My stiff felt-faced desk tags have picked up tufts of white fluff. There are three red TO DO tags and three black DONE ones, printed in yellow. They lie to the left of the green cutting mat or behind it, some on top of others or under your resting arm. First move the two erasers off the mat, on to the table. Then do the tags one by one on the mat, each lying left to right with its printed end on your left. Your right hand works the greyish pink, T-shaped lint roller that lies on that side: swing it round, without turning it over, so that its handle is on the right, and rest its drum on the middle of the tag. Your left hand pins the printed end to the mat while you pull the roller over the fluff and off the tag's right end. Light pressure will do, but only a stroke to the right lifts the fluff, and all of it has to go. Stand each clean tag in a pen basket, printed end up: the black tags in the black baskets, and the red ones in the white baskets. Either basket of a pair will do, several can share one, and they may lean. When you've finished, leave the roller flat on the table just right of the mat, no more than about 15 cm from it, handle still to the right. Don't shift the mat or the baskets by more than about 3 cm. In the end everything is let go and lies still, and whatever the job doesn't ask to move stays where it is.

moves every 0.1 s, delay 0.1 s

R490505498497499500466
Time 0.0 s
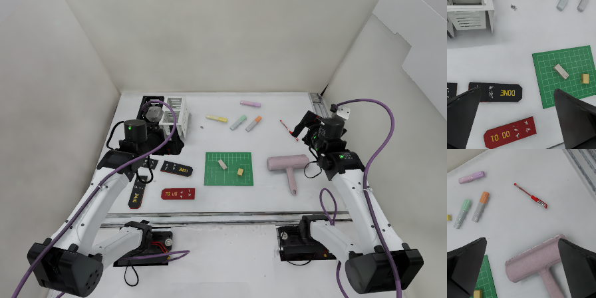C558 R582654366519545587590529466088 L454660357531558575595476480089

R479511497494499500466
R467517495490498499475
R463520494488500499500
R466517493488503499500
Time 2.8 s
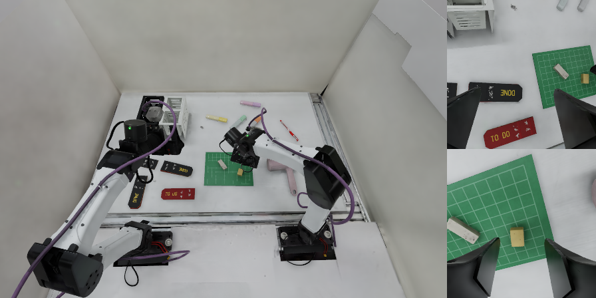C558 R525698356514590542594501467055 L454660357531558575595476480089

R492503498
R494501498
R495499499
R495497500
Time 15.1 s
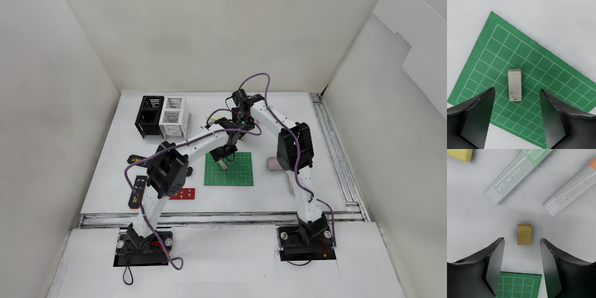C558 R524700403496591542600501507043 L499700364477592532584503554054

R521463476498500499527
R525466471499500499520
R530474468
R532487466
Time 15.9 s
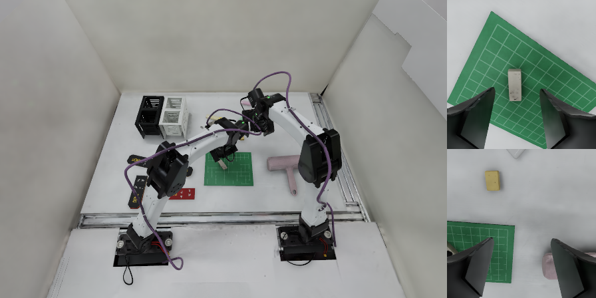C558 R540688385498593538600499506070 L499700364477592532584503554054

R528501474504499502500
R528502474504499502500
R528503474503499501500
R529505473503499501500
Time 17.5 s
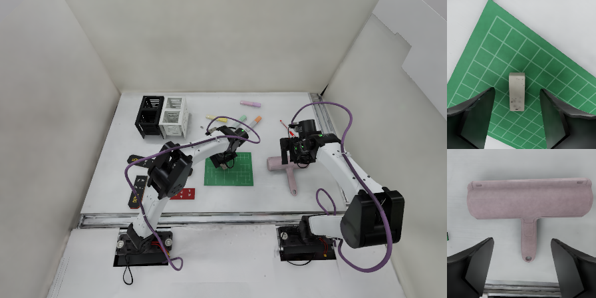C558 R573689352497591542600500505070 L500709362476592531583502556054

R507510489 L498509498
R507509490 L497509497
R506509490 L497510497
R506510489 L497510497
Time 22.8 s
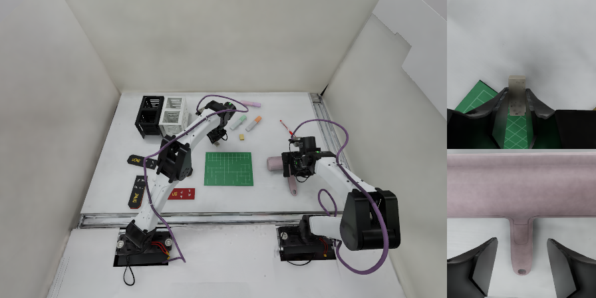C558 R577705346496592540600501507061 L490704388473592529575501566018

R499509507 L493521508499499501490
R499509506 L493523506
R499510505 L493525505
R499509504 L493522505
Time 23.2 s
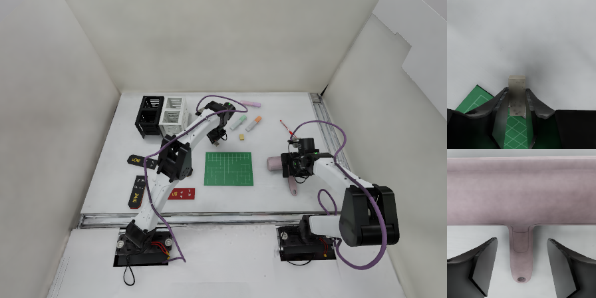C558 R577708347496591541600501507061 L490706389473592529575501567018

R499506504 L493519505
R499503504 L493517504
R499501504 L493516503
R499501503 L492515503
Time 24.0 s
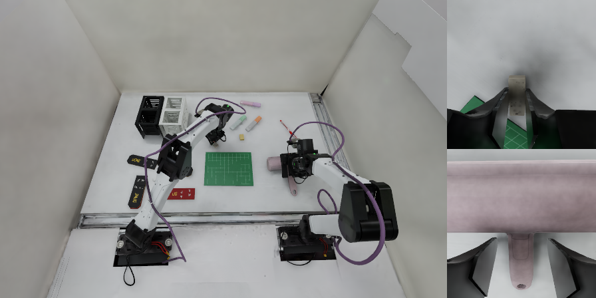C558 R577710348496591541600501507061 L488711390472592528574502567018

hold
L502499500
L502499500
hold
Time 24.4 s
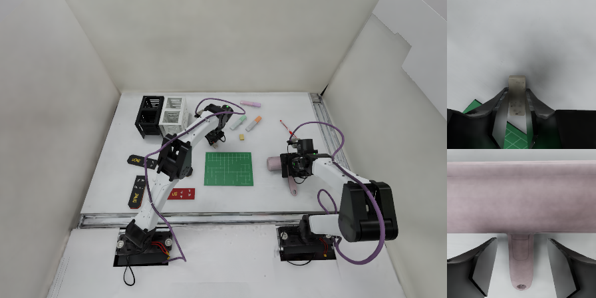C558 R577710348496591541600501507061 L488711390472592527574503567018

L502499499
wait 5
R500499500500500500460 L500499499499499500525
R500499501500500500460 L500499499499499500525
R500499500500500500460 L500499500500499500522
R500499501500500500472
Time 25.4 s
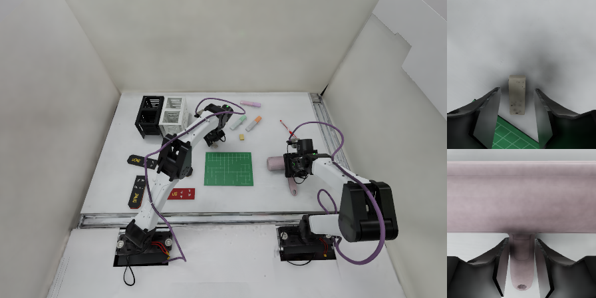C558 R577710348496591541600501507029 L488711391472592527574503567041

R500499500500500500472
R500499500500500500472
hold
hold
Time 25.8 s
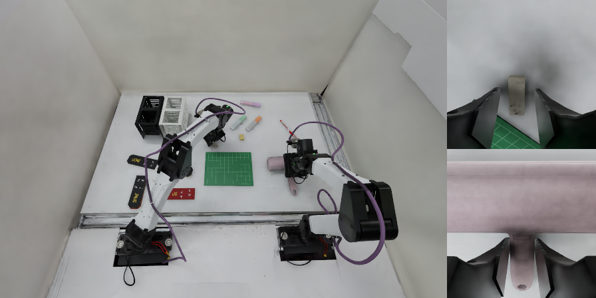C558 R577710348496591541600501508029 L488711391472592528574503567042

hold
L499487500500497501500
L498476499501494502500
R500497501 L491465492501490503540
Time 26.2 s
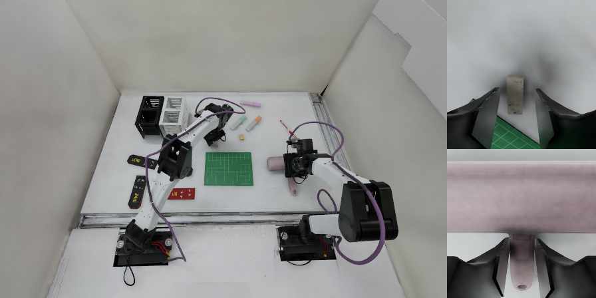C558 R577710348496591541600501508029 L488710392472592528573501568042

R500494501 L480462482500488505540
R500492501 L471464475499486507536
R499490503501498500490 L465464471501486506509
R499489504502495500490 L461461469504485505505
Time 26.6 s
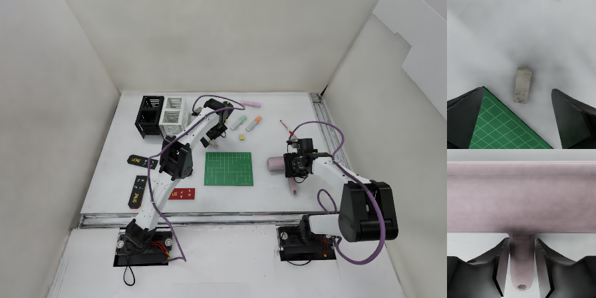C558 R577709347496592539600501508029 L485705388467592523565505576085

R499488504502493500490 L459461468506485505500
R499490504502494500490 L473465484510489502500
R498491504502490501490 L472474487510489502500
R497492505503487501490 L468483484509488503500
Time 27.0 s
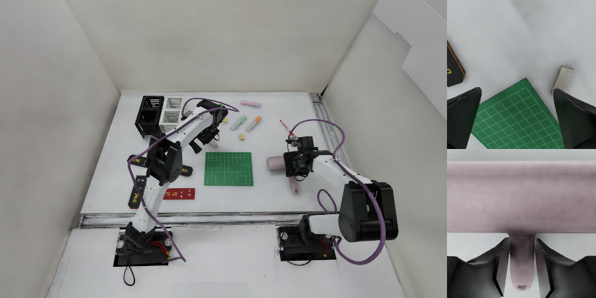C558 R577708347495592538599500513029 L476697377460590518556508583088

R496492506503484501490 L460486476507487504500
R497493506503487501490 L467482485508489503500
R497494506503486502490 L466481487510488502500
R497496506502485502490 L464486486510487503500
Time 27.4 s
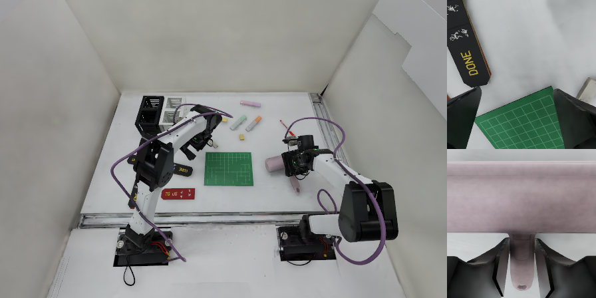C558 R575706348490592538597500525029 L469696369456588515547509588088

R497497506501482502490 L457493475508486504500
R497498506501486502490 L465491483507489503500
R496499505501484502490 L467495485508489503500
R496499505501482502490 L467501485509488503500
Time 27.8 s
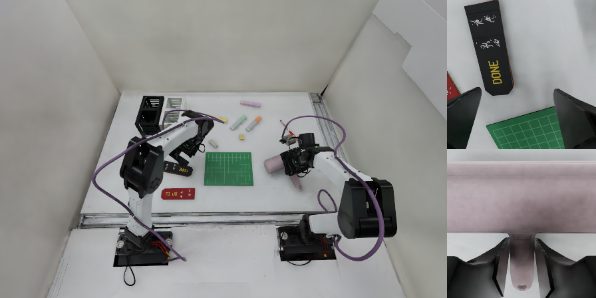C558 R575706349486592537593500537029 L460697362452587512538509592088

R496498505501482502490 L467506482507489504500
R495498506501479503490 L468508484507489504500
R494498506501475503490 L472508490508489504500
R493499506501472503490 L478505493507492503500
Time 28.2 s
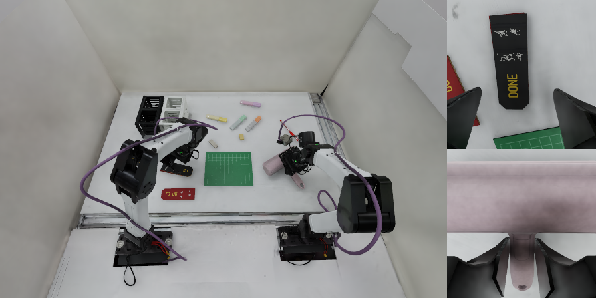C558 R574706350480592534586500551029 L453700356449585509529508595088

R493499505501470503490 L484499497506494502500
R492499504501470504490 L489493502506497502500
R492498503500469504490 L490491503506498502500
R492499503500469504490 L489491501504499502500
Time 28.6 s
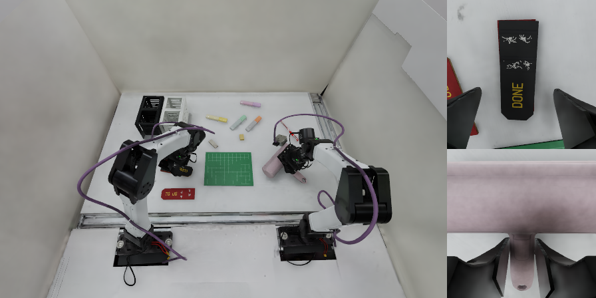C558 R573706352473592527570499572029 L450703354447584508523506597088

R491500502500469504490 L489491501504499502500
R491502500499469504490 L490492500503499502500
R491503499499469504490 L493495499
R492505498498471505490 L497499499
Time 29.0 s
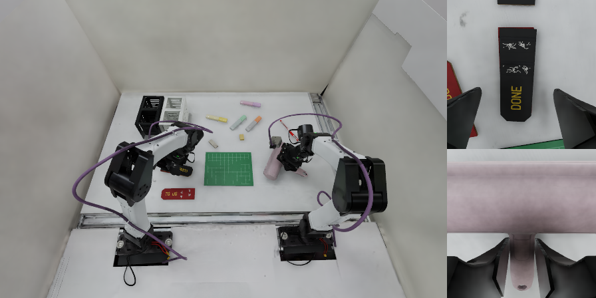C558 R572706355466592517543499590029 L448701354446584511522502598088

R492506497498473505490 L499502498
R492507496498478505490 L500502498
R492508494498483505490 L500502498
R493506494498489506490 L500502498
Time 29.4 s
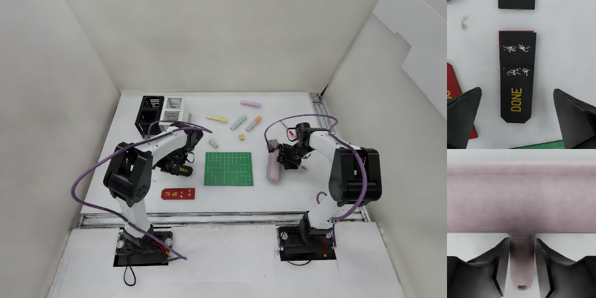C558 R572708357463593509520499598029 L447700354445583511522501598088

R493505493498494506490 L500502499
R494503493498497506490
R494503492497498505490
R495503492497499505534
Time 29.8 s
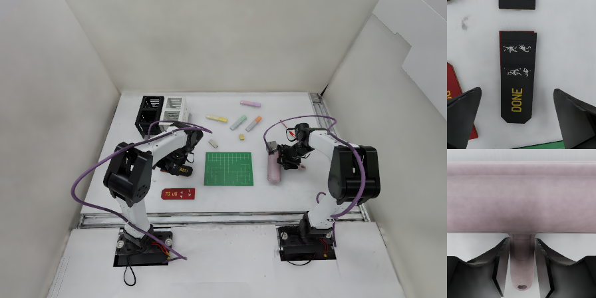C558 R571709357462592507513498599029 L447700354445583511522501598088

R495503491497500505534
R496503492497500504532
R496503491496500504500
R496503491496500503500
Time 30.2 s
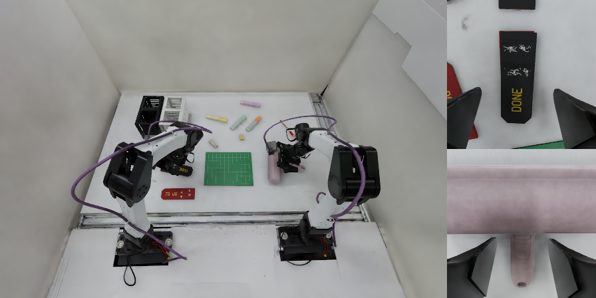C558 R570709357461592507512498599062 L447700354445583511522501598088

R498504492496500503500
R499503492497501502500
R500503493
R500502495
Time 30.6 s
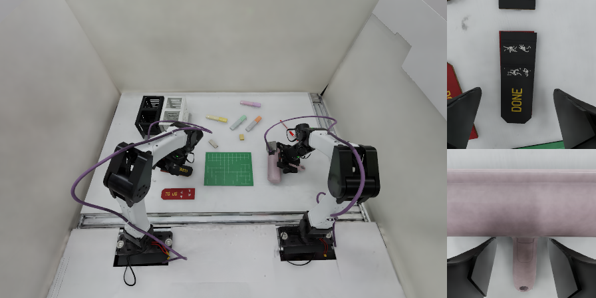C558 R570710356458591505512500599062 L447700354445583511522501598088

R503493495498500493500
R506484497498500487500
R514472498498500482500
R519463503500501479500
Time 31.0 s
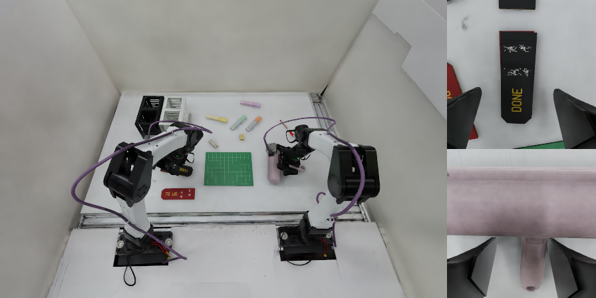C558 R570710354459591502512504599062 L447700354445583511522502598088

R524460504501502479500
R522466502501503482500
R521473499501502484500
R520477498501502486500
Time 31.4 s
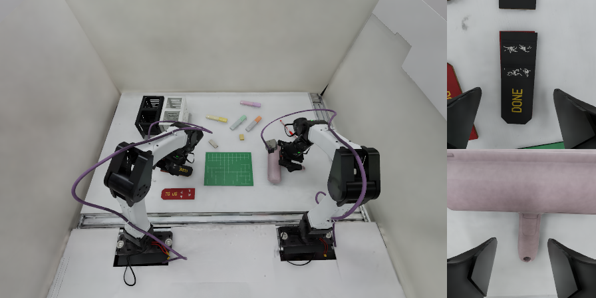C558 R574702354474596499512504599062 L447701354445583511522502598088

R519478500502501487500
R517478503503501488500
R516478505504501489500
R515479505504501490500
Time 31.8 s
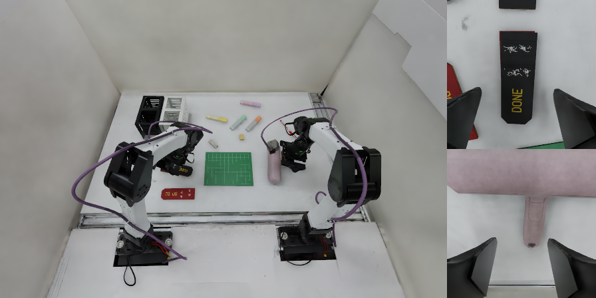C558 R577699352481598496512506599062 L447701354445583511522502598088

R515479505505501490500
R515479506505501490500
R513481506505501491500
R511483507503523493526
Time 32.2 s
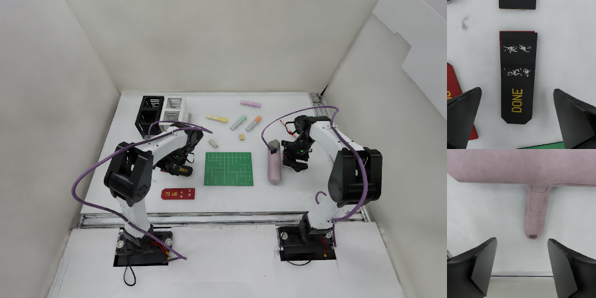C558 R579698352486599495512507599062 L447701354445583511522502598088

R509485507500546494526
R508486507498566494519
R507490506495577494500
R507495503493582495500
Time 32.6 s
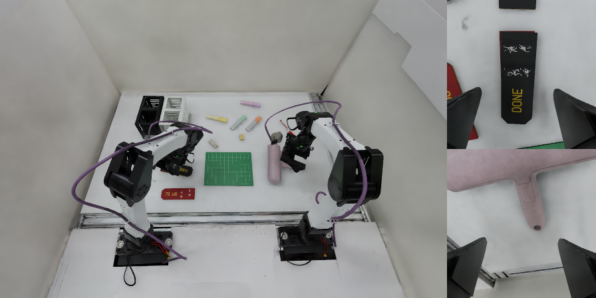C558 R580694354487599498546507589088 L447701354445583511522502598088

R506496501492584495500
R505495502493585495500
R504494504493585495500
R503494506493586495500
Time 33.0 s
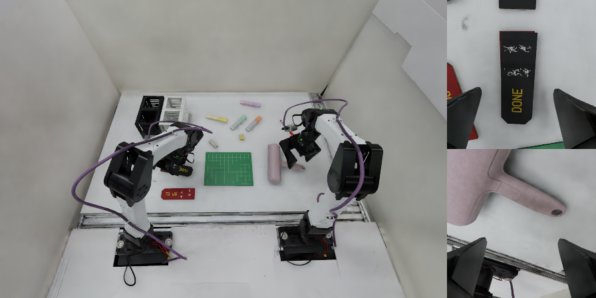C558 R581695353487599498594513532088 L447701354445583511522502598088

R503495507493586495500
R503496508493586495500
R503497508492586495500
R503497506492585495500
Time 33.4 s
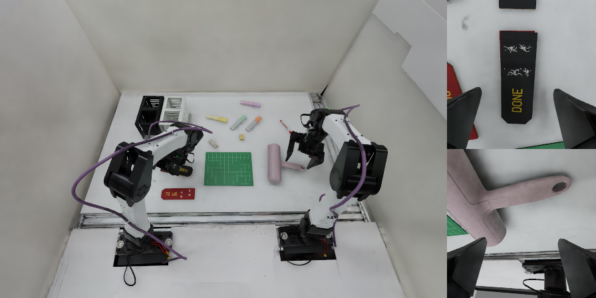C558 R582694353486599499589512456088 L447701354445583510522502598088

R503497505492585495500
R504495506493585494500
R505493508495586493500
R507493509498564493500
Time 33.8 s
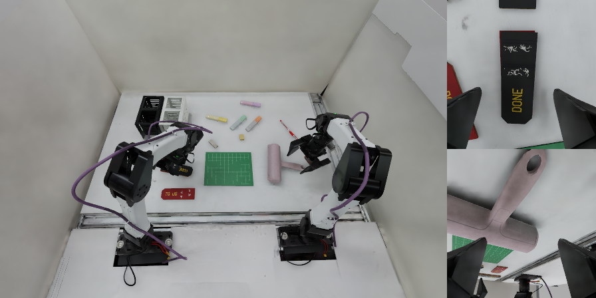C558 R581695352486599496533501406088 L447701354445583510522502598088

R508495509500542494500
R509495510502523494500
R509497508502513494500
R508497506503508494500
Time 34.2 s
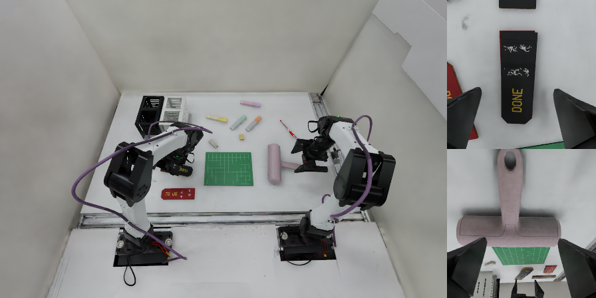C558 R581694353486599497493496400088 L447701354445583510522502598088

R508497505503505494500
R508497504503503495500
R507498503502501495500
R505499501501500497500
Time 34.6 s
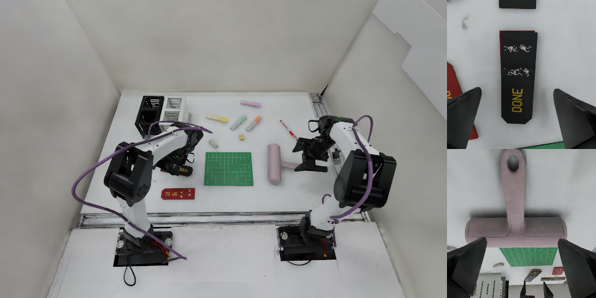C558 R582694354489599500487498401088 L447701354445583510522502598088

R503501500
hold
hold
hold
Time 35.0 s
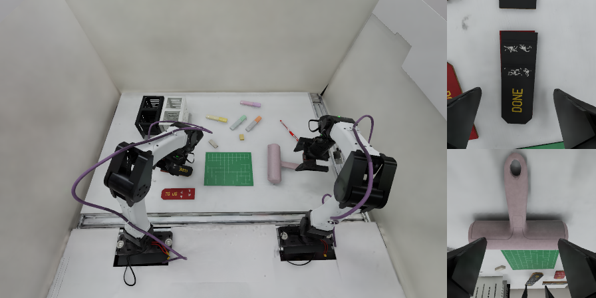C558 R583694354491600500487499401088 L447701354445583510522502598088

hold
R494507503501499508478 L497505500500501500500
R488515506502500515478 L494511501500502500500
R482524508503500522484 L494517502
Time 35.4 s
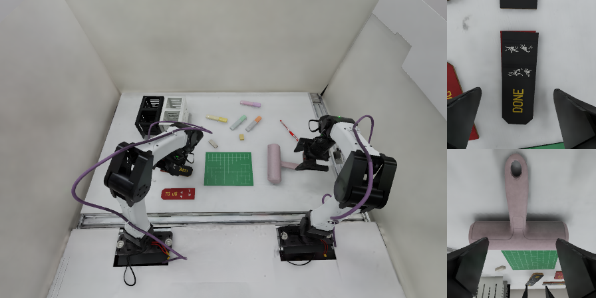C558 R583694355490600501486500401075 L447702353445583510522503598088

R477530510503499526500 L497519506502502499500
R479524510502498522500 L501513509504502498500
R481521510503497516500 L503511509504502498500
R483516510503497510500 L503507509503502498500
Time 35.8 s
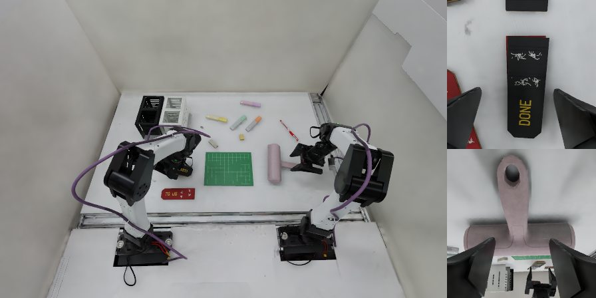C558 R580702355474596502484497401066 L445706352445583508522505597088

R484517507502498507500 L503506509503502499500
R486518505501498506500 L502506508503501499500
R486517504500498505500 L502506507
R486515503500499505500 L502504506
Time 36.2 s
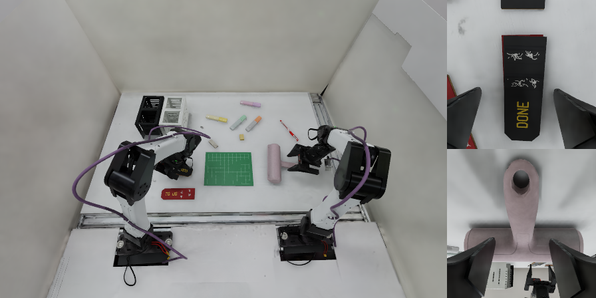C558 R578706357471596504485500401066 L445708352445583510523504597088

R487514503499499505500 L502502507
R487514501499500505500 L502501506
R488514501498500505500 L502501506
R488512500498500505500 L502501506
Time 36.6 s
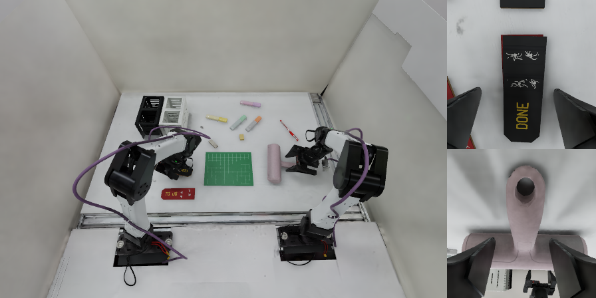C558 R577709358471595505486501401066 L445708353445583510523503597088

R489509501498500505500 L501501505
R490507501498500505500 L501501504
R490506500498500505500 L500500502
R490506499497500505500
